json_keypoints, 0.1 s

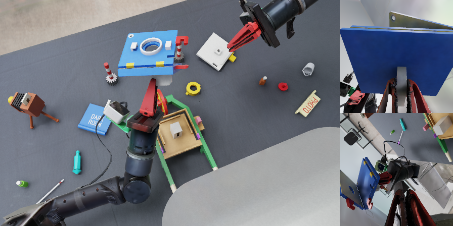R 438 -197 354, -7 88 -47, -63 -40 -66, 0. L 407 8 368, 60 -47 65, -49 42 76, 10. Camera 169 79 783, 37 -16 -91, -40 -92 0
{"right": {"points": [446.6, -302.9, 409.4, 444.1, -193.0, 360.2, 431.5, -201.0, 346.9]}, "left": {"points": [335.1, 64.8, 290.1, 399.5, 14.4, 379.1, 414.2, 1.7, 356.4]}}

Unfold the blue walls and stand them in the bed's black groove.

{"right": {"points": [458.4, -328.5, 442.1, 470.4, -227.9, 377.0, 459.5, -237.5, 363.2]}, "left": {"points": [352.8, 29.7, 282.9, 429.1, -28.1, 356.0, 432.8, -39.7, 340.2]}}
